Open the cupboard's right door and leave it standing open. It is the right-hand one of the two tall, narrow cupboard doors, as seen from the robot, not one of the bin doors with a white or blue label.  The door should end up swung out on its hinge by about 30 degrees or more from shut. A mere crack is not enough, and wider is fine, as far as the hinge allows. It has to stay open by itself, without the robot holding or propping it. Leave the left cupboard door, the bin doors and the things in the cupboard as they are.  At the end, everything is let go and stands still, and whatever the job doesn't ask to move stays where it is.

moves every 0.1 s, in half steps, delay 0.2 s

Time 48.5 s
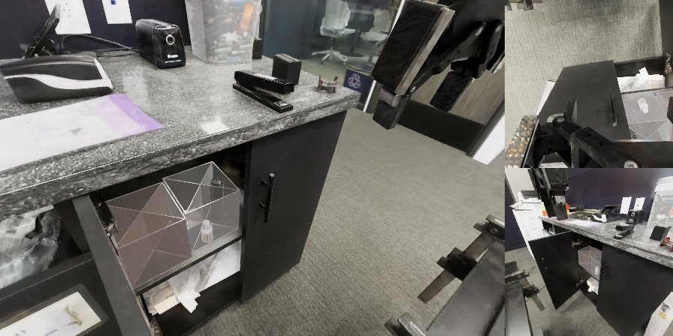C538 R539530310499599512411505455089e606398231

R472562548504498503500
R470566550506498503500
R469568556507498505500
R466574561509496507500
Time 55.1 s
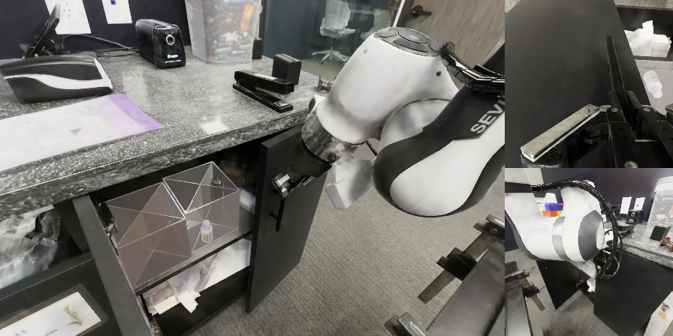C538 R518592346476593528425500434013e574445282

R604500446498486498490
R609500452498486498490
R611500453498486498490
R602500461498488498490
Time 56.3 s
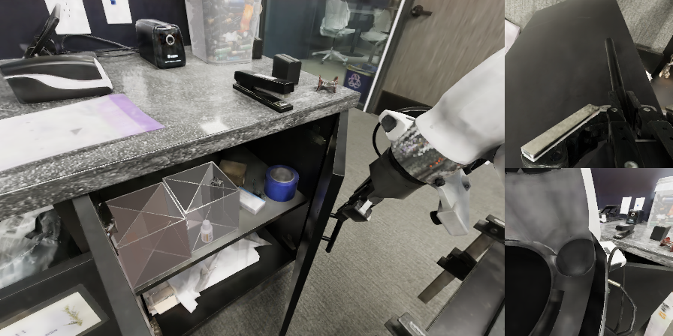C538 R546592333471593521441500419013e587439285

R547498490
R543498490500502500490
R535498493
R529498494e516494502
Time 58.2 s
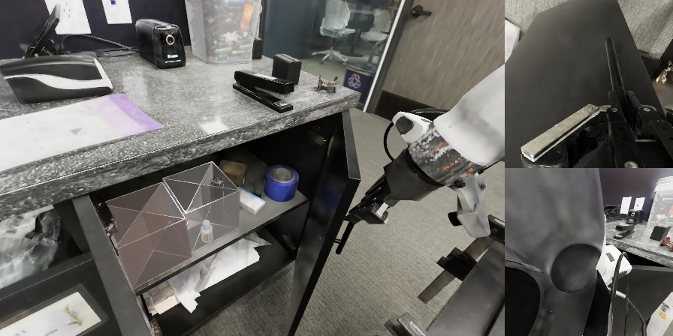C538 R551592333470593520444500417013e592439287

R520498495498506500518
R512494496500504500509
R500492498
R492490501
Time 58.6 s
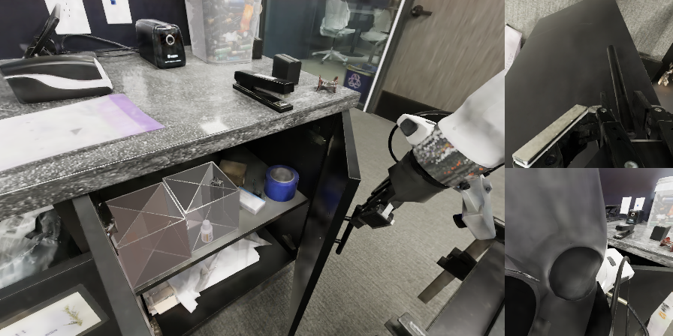C538 R554593332471594520442499418030e593439288

R490488501
R492488501
R494490501
R496492501
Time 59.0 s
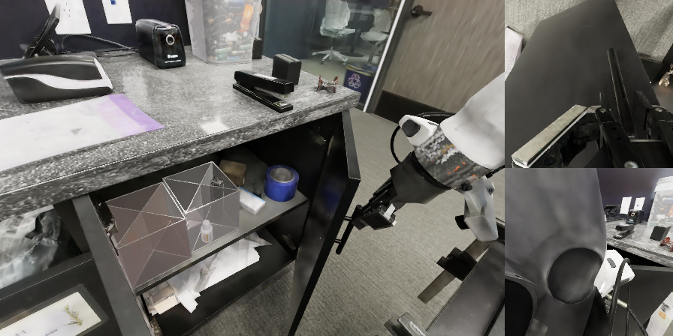C538 R554593332471594520442499419030e593439288

hold
hold
R516470486
R527438472500504498500
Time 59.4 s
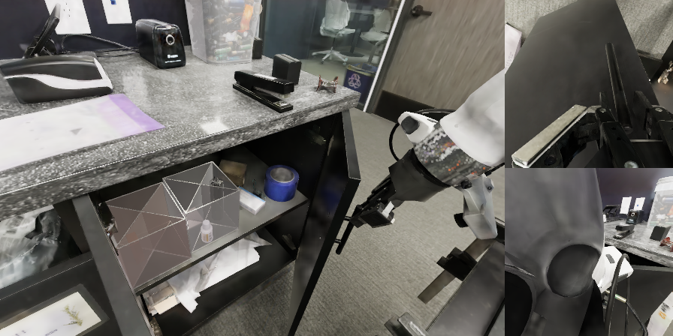C538 R553592332471593520442500418030e593437287

R529402444495510495500
R526374422493514493500
R515364397490520487540
R507362380488526483540
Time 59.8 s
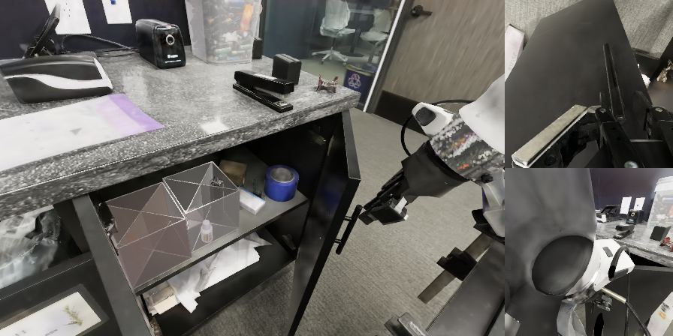C538 R556585328471593521441500419030e594431282

R502398407490520487540
R504434439495514491540
R513468474497510494539
R513492494497508494531
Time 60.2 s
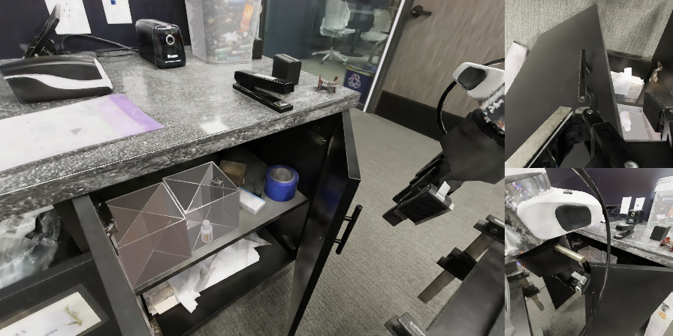C538 R555568314477595519435499424054e598414266

R509502505498506496522
R505504509498506496513
R502502512500504498505
R500500512
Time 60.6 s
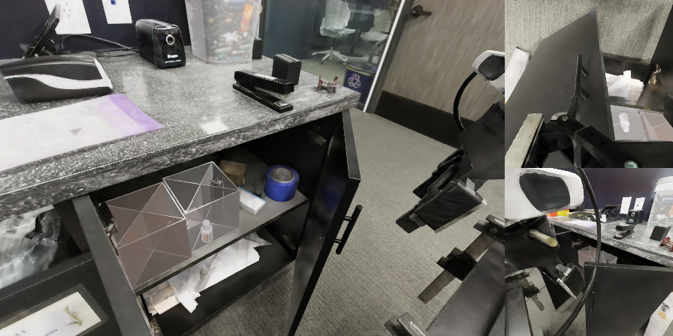C538 R557565311479596519433499426086e599410261

R497498510
R499500508
hold
hold
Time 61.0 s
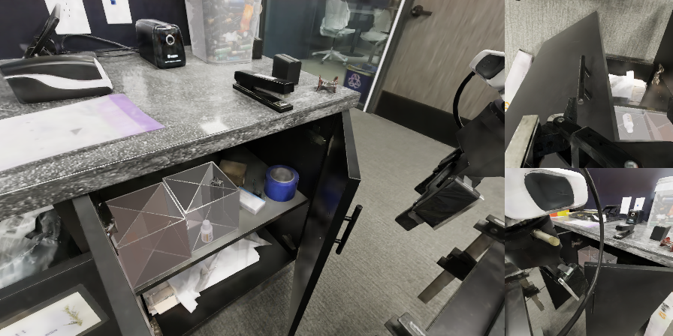C538 R557565312480596519431500427088e599410261

hold
hold
hold
hold
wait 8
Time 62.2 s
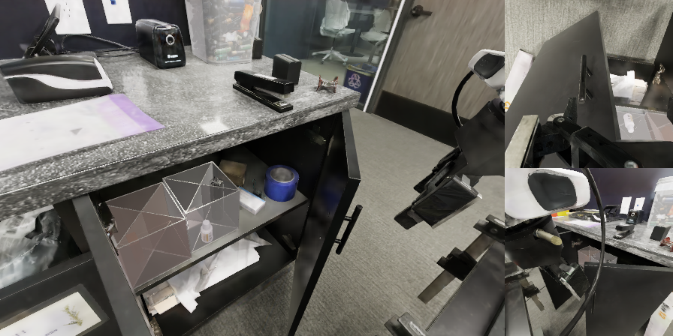C538 R557565313480596519431500427088e599410261

hold
hold
hold
hold
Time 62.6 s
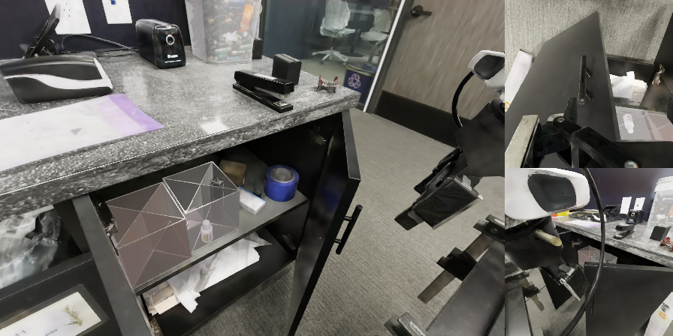C538 R557565313480596519432500427088e599410261

done
